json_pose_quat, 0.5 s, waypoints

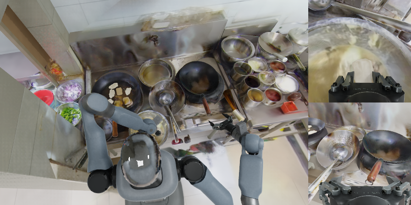R 309 -465 294, 77 28 -58, 36 -93 4, 103. L 320 -81 96, 19 -19 -96, -77 -64 -3, 42. Camera -86 -47 1329, 47 -3 -88, -10 -99 -2
{"right": {"position": [0.309, -0.465, 0.294], "rotation": [0.067, -0.871, -0.173, -0.455], "gripper": 0.103}, "left": {"position": [0.320, -0.081, 0.096], "rotation": [0.047, 0.896, -0.423, 0.129], "gripper": 0.042}}

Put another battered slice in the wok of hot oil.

{"left": {"position": [0.345, -0.034, 0.206], "rotation": [0.048, 0.897, -0.420, 0.132], "gripper": 0.038}}
